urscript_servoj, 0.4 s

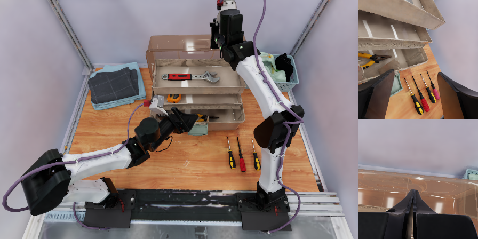R joints 23 119 129 -26 14 4, 569 -110 343, 95 13 -29, 13 -99 0, 0. L joints -52 73 33 39 -14 -45, 270 -9 224, 79 -61 -5, -40 -58 71, 66. Camera -114 12 854, 50 2 -86, 2 -100 -2
servoj([0.4005, 2.0752, 2.2444, -0.4493, 0.2511, 0.0727]) # right
rq_move(255) # right
servoj([-0.9033, 1.2744, 0.5702, 0.6769, -0.2421, -0.7813]) # left
rq_move(62) # left

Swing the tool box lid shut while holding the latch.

servoj([0.4024, 2.0802, 2.2525, -0.4744, 0.2453, 0.0719]) # right
servoj([-1.2456, 1.4296, 0.3873, 0.9319, -0.9365, -1.6031]) # left
rq_move(31) # left
